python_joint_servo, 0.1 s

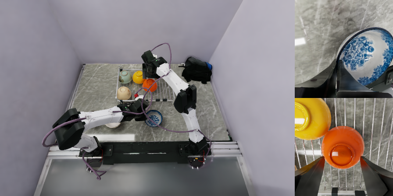R joints 33 135 135 -61 16 27, 473 -38 145, 55 2 -83, 3 -100 -1, 68. L joints -57 87 51 -20 -8 -53, 193 4 70, 41 -38 -83, -9 -92 38, 5. Camera -123 9 855, 51 -2 -86, -2 -100 2
right.servo_j([0.571, 2.354, 2.361, -1.066, 0.287, 0.467])
right.gripper.move(0.068)
left.servo_j([-0.990, 1.524, 0.889, -0.357, -0.136, -0.933])
left.gripper.move(0.005)

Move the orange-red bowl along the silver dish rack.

right.servo_j([0.576, 2.342, 2.317, -1.037, 0.287, 0.473])
right.gripper.move(0.069)
left.servo_j([-0.988, 1.530, 0.889, -0.364, -0.140, -0.941])
left.gripper.move(0.000)
